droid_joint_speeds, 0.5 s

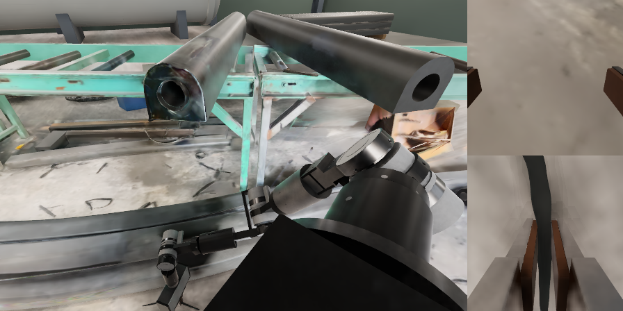R joints -61 85 35 -59 27 75 22, 489 -192 36, 0 0 -100, 35 -94 0, 7. L joints -81 -88 104 -100 16 46 -20, 634 469 173, 74 2 -67, 1 -100 -1, 74. Torso joints 135. Base. Head -52 37. Camera 109 -46 1016, 50 -63 -60, -78 -63 1

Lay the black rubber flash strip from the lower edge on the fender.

[0.02, -0.04, -0.02, -0.18, 0.03, 0.13, 0.07, 1.00, 0.00, 0.00, 0.00, 0.00, 0.00, 0.00, 0.00, 0.00, 0.000, 0.000, 0.000, 0.000, 0.00, 0.00]
